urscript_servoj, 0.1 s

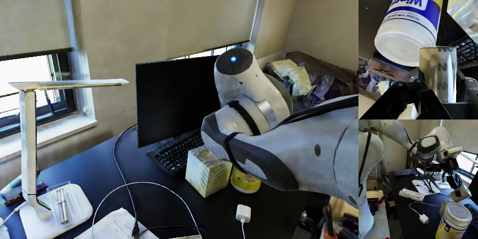R joints 99 69 -91 -149 44 139 36, 443 -125 254, 9 -66 -74, 90 38 -22, 43. Camera 235 516 616, 50 -72 -48, -80 -60 7
servoj([1.7362, 1.1999, -1.5841, -2.6064, 0.7710, 2.4345, 0.6239])
rq_move(132)

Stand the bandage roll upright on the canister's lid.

servoj([1.8419, 1.5482, -1.4134, -2.7139, 0.7902, 2.5023, 1.0111])
rq_move(249)
